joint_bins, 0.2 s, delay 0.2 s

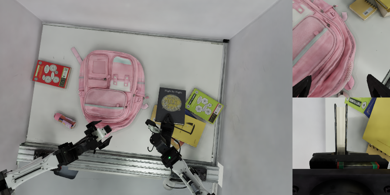R joints 46 78 37 -4 43 -61, 311 -240 138, 85 -10 -52, -52 -4 -85, 14. L joints -61 82 53 -24 -10 -5, 209 87 140, 44 -44 -78, -77 -63 -8, 96. Camera 357 -126 1174, 4 1 -100, 10 -99 -1

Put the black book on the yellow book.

138 124 125 105 136 152 0 128 128 128 128 128 128 255
